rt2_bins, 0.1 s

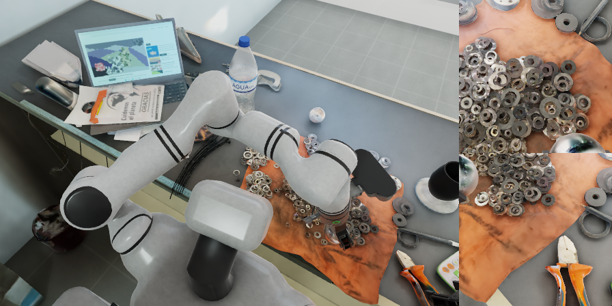R 236 -396 74, 30 30 -91, 71 -70 0, 61. L 258 -168 64, 26 -22 -94, -66 -75 -1, 55. Camera -98 -88 711, 54 30 -79, 48 -88 -1

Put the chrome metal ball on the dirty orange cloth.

0 128 128 128 128 128 128 1 127 121 122 129 128 115 200
